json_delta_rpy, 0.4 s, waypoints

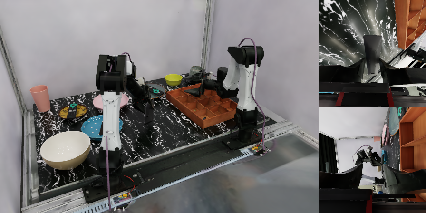R 353 -215 152, 71 71 -1, -2 0 -100, 66. L 330 19 82, 1 -56 -83, -40 -76 51, 44. Camera -633 421 705, 78 -37 -51, -44 -90 0

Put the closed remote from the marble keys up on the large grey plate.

{"right": {"position": {"x": -2.2, "y": 43.0, "z": 1.3}, "rotation": {"roll": 0.0, "pitch": 0.1, "yaw": 0.0}, "grip": 0.80}, "left": {"position": {"x": 15.0, "y": -7.8, "z": 38.3}, "rotation": {"roll": -19.4, "pitch": 4.5, "yaw": 5.5}, "grip": 0.33}}
